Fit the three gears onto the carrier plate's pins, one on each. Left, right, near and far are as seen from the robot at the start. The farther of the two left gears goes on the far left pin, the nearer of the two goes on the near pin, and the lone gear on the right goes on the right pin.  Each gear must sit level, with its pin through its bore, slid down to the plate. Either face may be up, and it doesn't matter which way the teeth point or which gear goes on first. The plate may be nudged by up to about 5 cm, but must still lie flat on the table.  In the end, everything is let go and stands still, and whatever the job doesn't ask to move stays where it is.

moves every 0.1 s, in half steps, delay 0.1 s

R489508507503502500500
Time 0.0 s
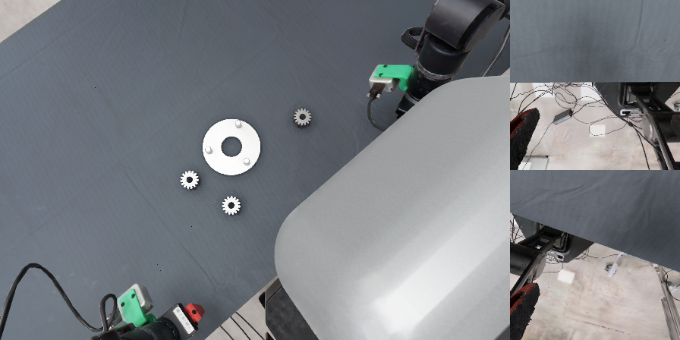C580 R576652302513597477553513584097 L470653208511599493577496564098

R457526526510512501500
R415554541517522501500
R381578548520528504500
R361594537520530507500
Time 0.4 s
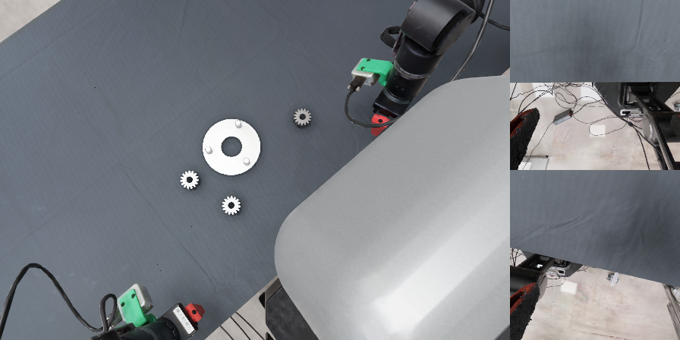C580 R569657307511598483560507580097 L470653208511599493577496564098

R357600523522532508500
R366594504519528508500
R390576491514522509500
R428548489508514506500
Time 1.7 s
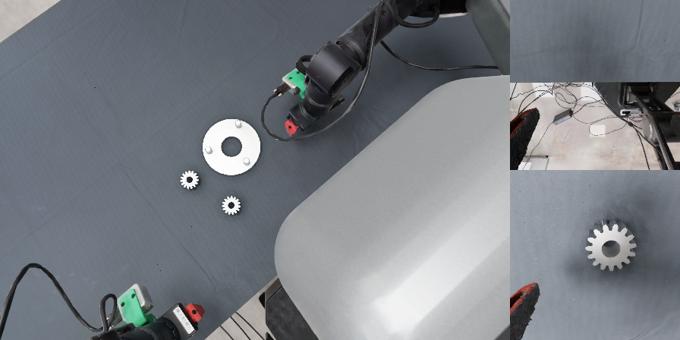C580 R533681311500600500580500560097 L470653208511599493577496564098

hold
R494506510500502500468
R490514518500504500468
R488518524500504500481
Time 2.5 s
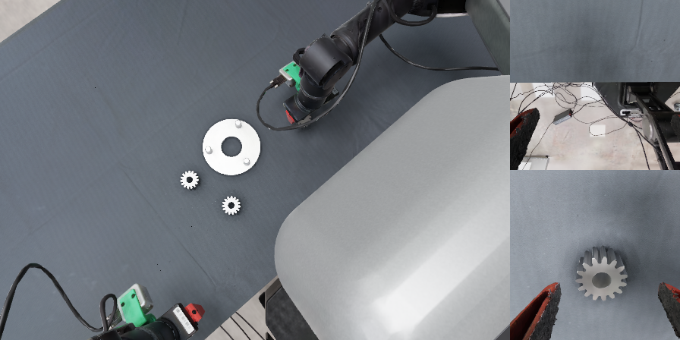C580 R531685317501600501583499556066 L470653208511599493577496564098

R497532495
R498532493
R498526496
R498514496497498500460
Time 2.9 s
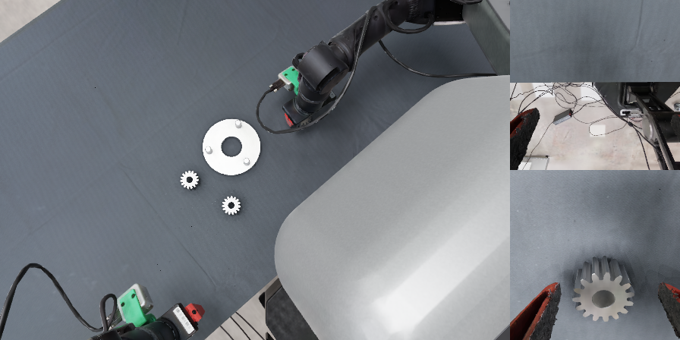C580 R531691317501600501583499556066 L470653208511599493577496564098

R495504496499498502460
R495500496499500502460
R497500497500500500460
R498500499500498500460
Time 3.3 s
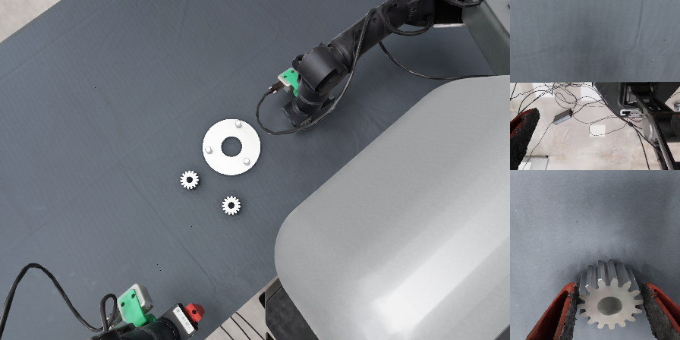C580 R531692317500600500583500556042 L470653208511599493577496564098

R498500499500498500460
R498472499
R498444499
R474422496
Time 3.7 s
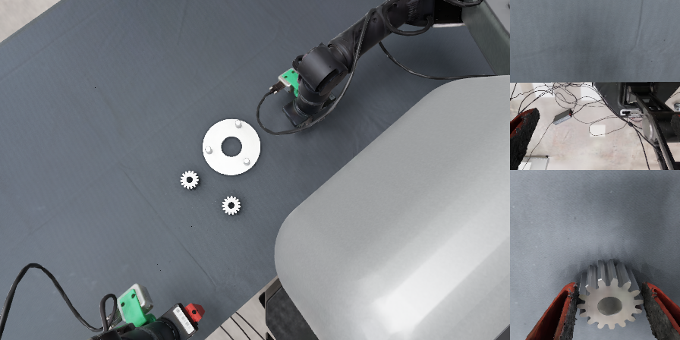C580 R531691316501600500583499556042 L470653208511599493577496564098

R445416503
R455446501
R476478498
R498496499
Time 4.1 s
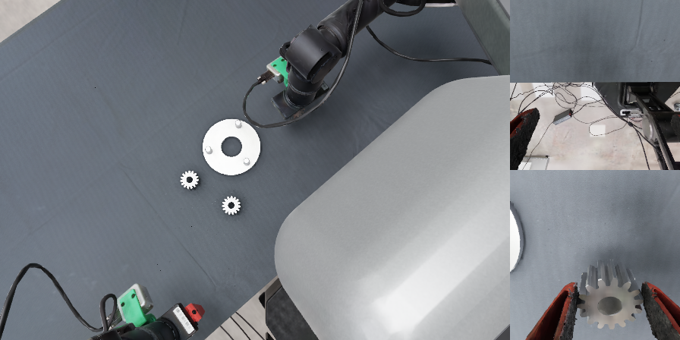C580 R524678316500600501582500558042 L470653208511599493577496564098

hold
hold
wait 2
R486500504
R451502506
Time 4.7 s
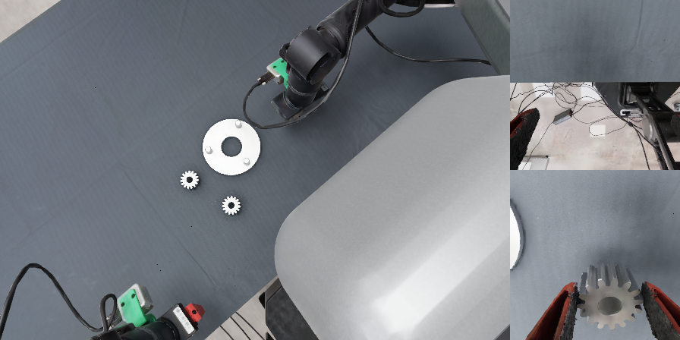C580 R525678315501600500582499557042 L470653208511599493577496564098

R407502505
R375498493
R367494484
R382492479
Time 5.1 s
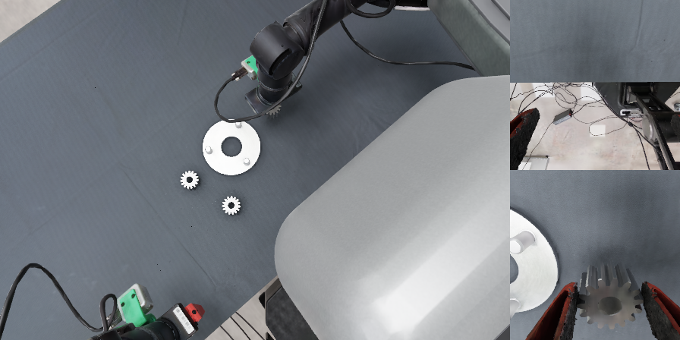C580 R509679318502600500583498556042 L470653208511599493577496564098

R419492478
R462494483
R488498490
R496498499
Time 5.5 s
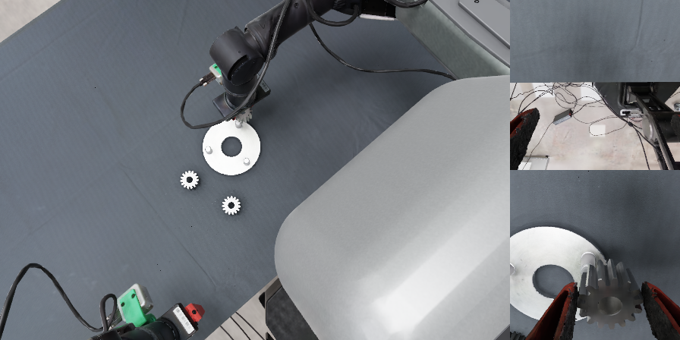C580 R496678315501600500582499557042 L470653208511599493577496564098

hold
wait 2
R492504494
R481514482
R478518476
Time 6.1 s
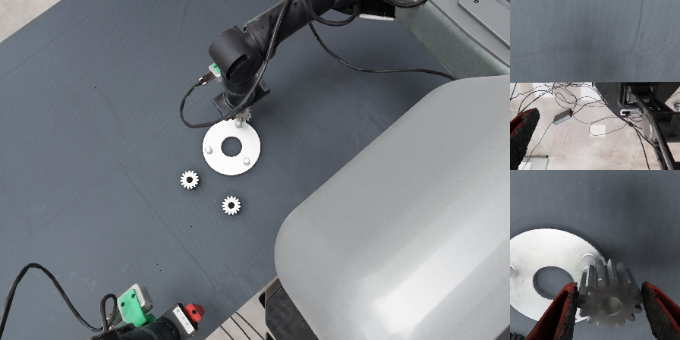C580 R495678315501600500582499557042 L470653208511599493577496564098

R487512478
R493504489
hold
hold
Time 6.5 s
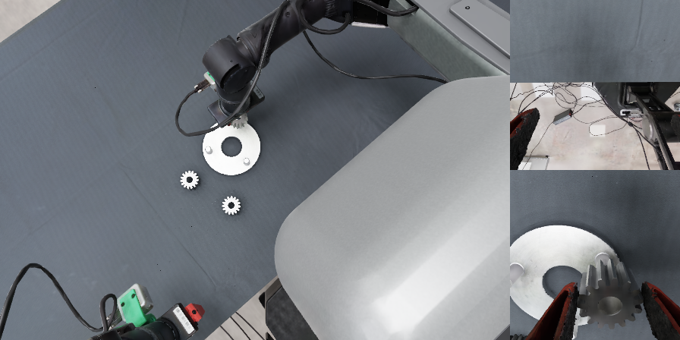C580 R493680312501600500582499557042 L470653208511599493577496564098

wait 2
R498510499
R498518499
R500518497
R501516496
R500518497
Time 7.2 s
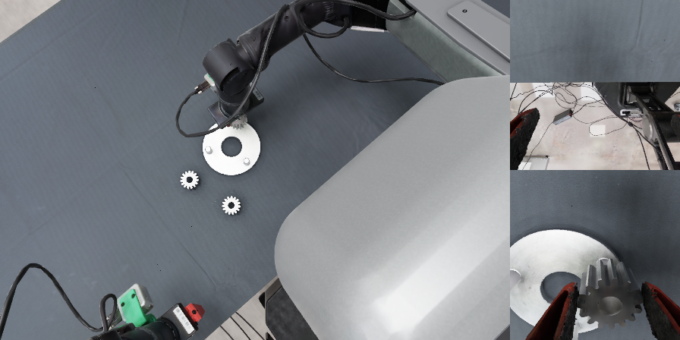C580 R493682312501600500582499557042 L470653208511599493577496564098

R500522497
R500524497
R501524498
R501522498
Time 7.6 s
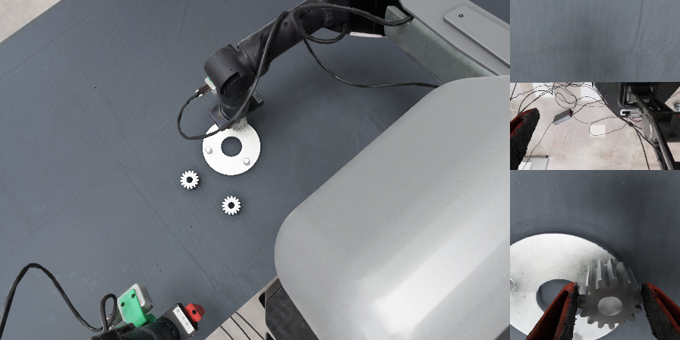C580 R492686312501600500582499557042 L470653208511599493577496564098

R501522498
R500522497
R500514497
R500506497
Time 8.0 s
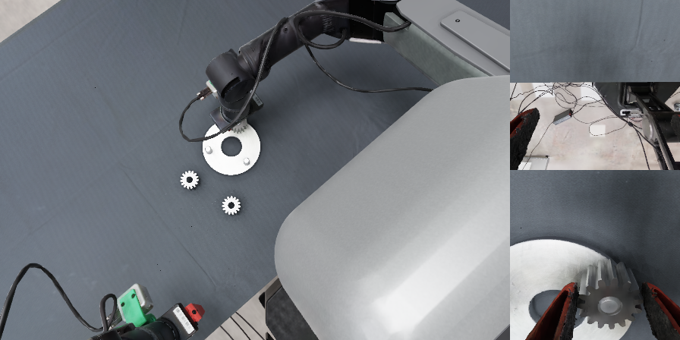C580 R492690312501600500582499557042 L470653208511599493577496564098

R500504500
R500504500500500500524
R500502500500500500524
R500492500500500500521
R501484498
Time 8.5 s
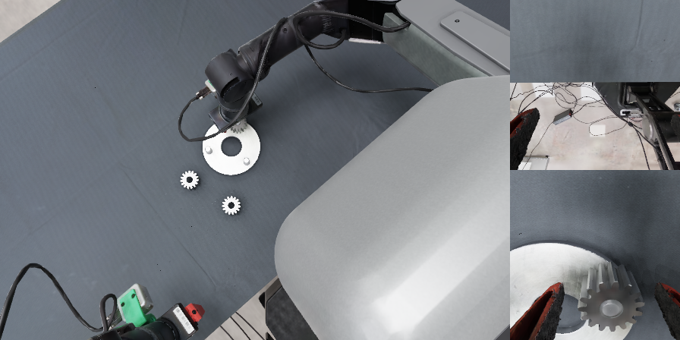C580 R492690313501600500582499557063 L470653208511599493577496564098

R504480498
R504476498
R506476500
R504476501
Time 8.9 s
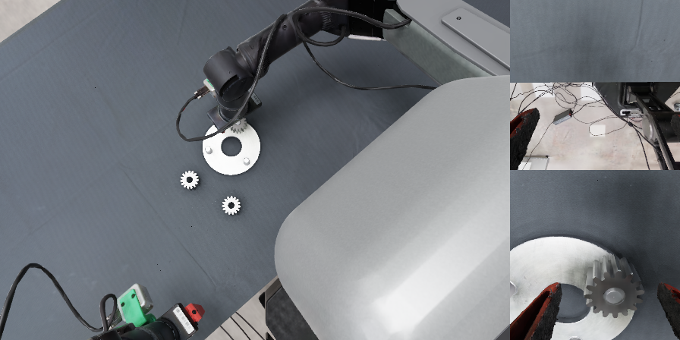C580 R491687312500600500582500557065 L470653208511599493577496564098

R506478502
R506478502
R509478502
R507482504
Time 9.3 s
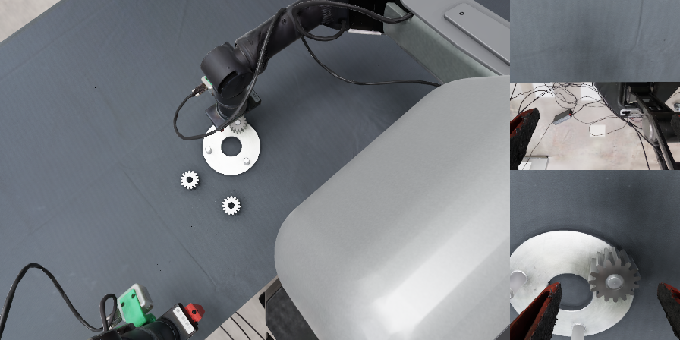C580 R491682312500600500582500558065 L470653208511599493577496564098

R507490504
R507496504
R509500502
R509500502
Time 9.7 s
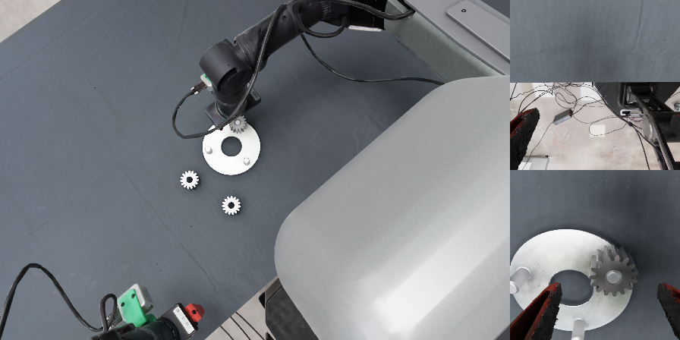C580 R491681312500600500582500558065 L470653208511599493577496564098

R509498502
R509498502
R506500502
hold
hold
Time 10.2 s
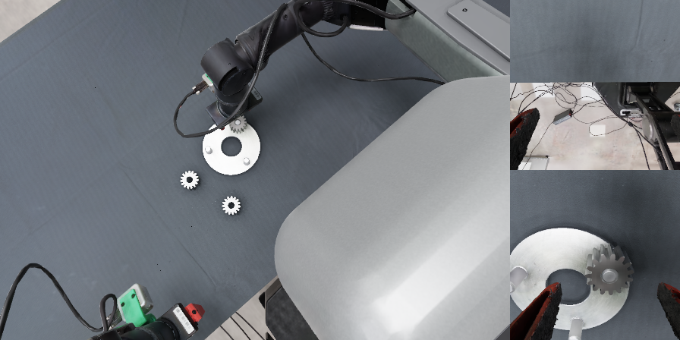C580 R492681312501600500582499557065 L470653208511599493577496564098

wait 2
R515474507
R527450515
R547426537
R566416548
